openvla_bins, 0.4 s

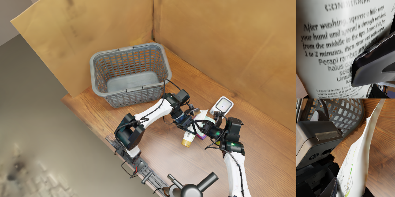R 249 123 959, -64 -34 69, 58 37 73, 20. L 222 168 956, 64 74 19, 29 -1 -96, 34. Camera 1150, -2 -45 -89

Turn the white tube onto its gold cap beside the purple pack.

124 129 113 195 158 111 42 128 129 128 195 158 112 72
